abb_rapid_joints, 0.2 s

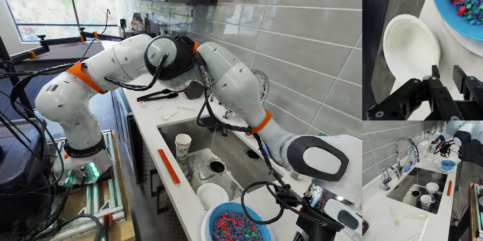R joints -16 62 -42 -71 0 112 16, 414 -578 262, -55 -30 -78, 68 39 -62, 26. Camera 105 -601 774, 35 76 -55, 92 -39 5
MoveAbsJ [-16.1,61.9,-42.0,-71.1,0.4,111.6,16.4], vmax, fine, tool0;
g_MoveTo 26.2;

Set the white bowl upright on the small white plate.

MoveAbsJ [-16.1,62.7,-42.5,-69.9,0.3,110.4,17.9], vmax, fine, tool0;
g_MoveTo 25.8;
